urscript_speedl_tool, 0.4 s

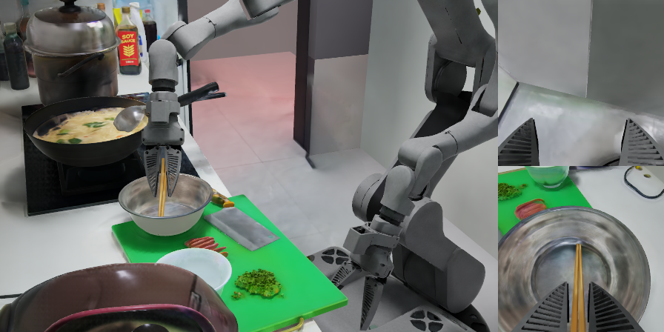R -207 711 1299, 1 81 -59, -100 0 -3, 27. L 225 953 1152, -40 87 -28, -55 2 83, 119. Base. Camera 785, 0 44 90, 100 0 0

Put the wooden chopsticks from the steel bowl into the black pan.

speedl(in_tool([-0.006, 0.001, 0.000, 0.00, -0.02, 0.02]), a=5) # right
rq_move(236) # right
speedl(in_tool([0.000, 0.000, 0.000, 0.00, 0.00, 0.00]), a=5) # left
rq_move(3) # left
set_base([0.000, 0.000, 0.000])
